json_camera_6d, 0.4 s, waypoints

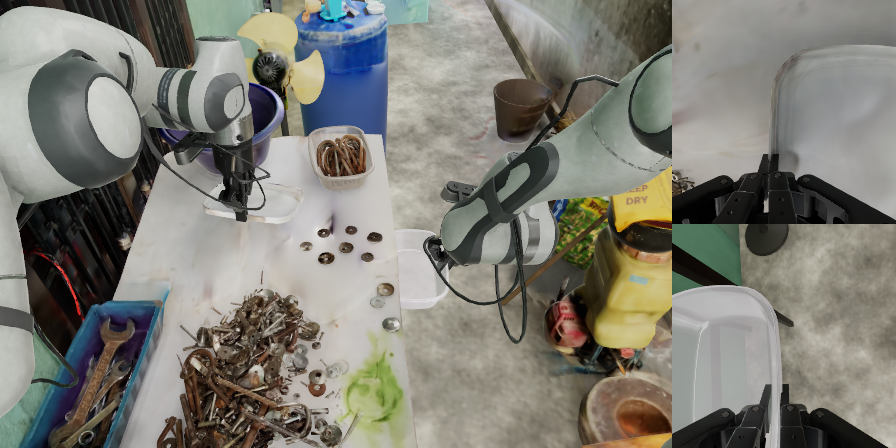R 232 89 1091, -20 52 83, 98 18 12, 10. L -193 -20 1039, 0 81 58, 22 -57 79, 4. Camera 753, -3 -74 -67
{"right": {"position": [0.232, 0.089, 1.091], "rotation": [0.092, -0.832, 0.548, 0.976, 0.184, 0.115], "gripper": 0.010}, "left": {"position": [-0.193, -0.020, 1.039], "rotation": [-0.975, -0.129, 0.182, 0.223, -0.568, 0.792], "gripper": 0.004}}

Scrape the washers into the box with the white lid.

{"right": {"position": [0.233, 0.089, 1.091], "rotation": [0.092, -0.831, 0.548, 0.976, 0.184, 0.116], "gripper": 0.000}, "left": {"position": [-0.210, -0.025, 1.041], "rotation": [-0.748, -0.435, 0.502, 0.660, -0.410, 0.630], "gripper": 0.000}}
